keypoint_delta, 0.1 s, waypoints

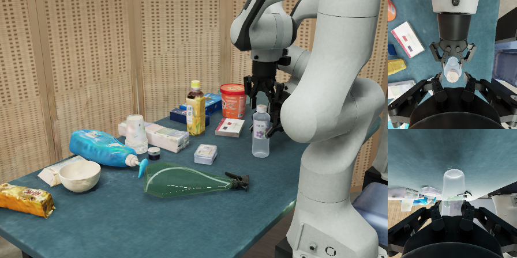R 220 569 1354, -62 45 -64, 72 1 -70, 52. L 217 483 1349, 0 100 0, 74 0 -67, 57. Camera 654, 0 38 92, 100 0 0

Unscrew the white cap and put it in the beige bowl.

R500500499528500472471499527 L499501502501500500501500500
